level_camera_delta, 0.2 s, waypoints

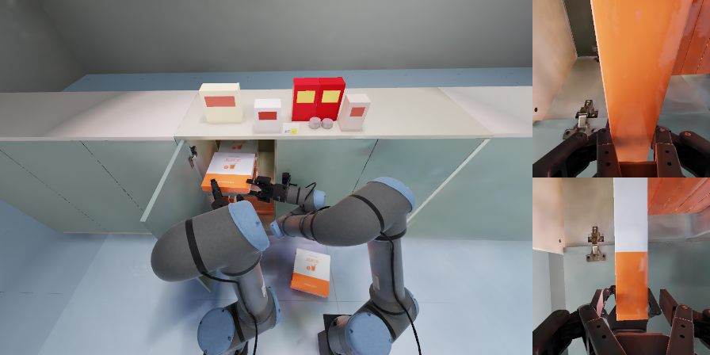R -94 674 550, -97 1 26, 0 100 -4, 68. L -248 676 569, -39 3 92, 0 100 -4, 36. Camera 876, -2 75 67, 100 3 0

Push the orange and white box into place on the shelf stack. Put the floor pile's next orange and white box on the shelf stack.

R558503484500500499499 L507500526499496500464
